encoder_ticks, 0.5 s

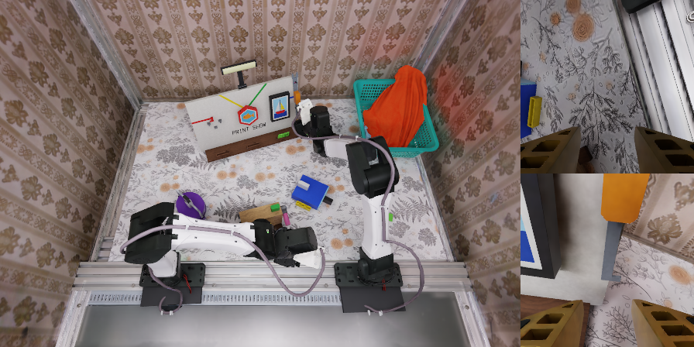R joints 15 126 77 22 0 -12, 568 -132 80, 84 26 -47, 38 -91 17, 35. L joints -88 96 63 -29 -10 28, 64 -89 92, 21 -44 -87, -90 26 -35, 38. Camera -165 4 949, 49 2 -87, 0 -100 -3
2220,3482,2924,2293,2043,1915,35,1048,3145,2769,1716,1930,2362,38

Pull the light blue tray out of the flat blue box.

2219,3416,2893,2337,2041,1917,36,1048,3145,2769,1716,1930,2362,38
